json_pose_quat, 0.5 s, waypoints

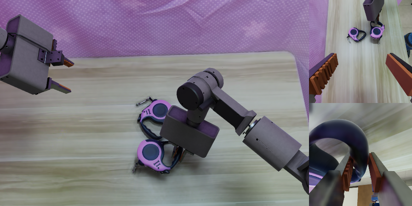R 368 -63 75, -34 21 -92, -48 -88 -2, 17. L 475 202 348, 0 -56 -83, -100 1 0, 61. Camera 86 4 1069, 41 0 -91, 0 -100 0
{"right": {"position": [0.368, -0.063, 0.075], "rotation": [0.061, -0.950, 0.239, 0.194], "gripper": 0.017}, "left": {"position": [0.475, 0.202, 0.348], "rotation": [0.207, 0.674, -0.679, 0.207], "gripper": 0.061}}

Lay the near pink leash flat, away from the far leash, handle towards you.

{"right": {"position": [0.372, -0.061, 0.089], "rotation": [0.063, -0.950, 0.239, 0.192], "gripper": 0.000}, "left": {"position": [0.476, 0.202, 0.349], "gripper": 0.062}}
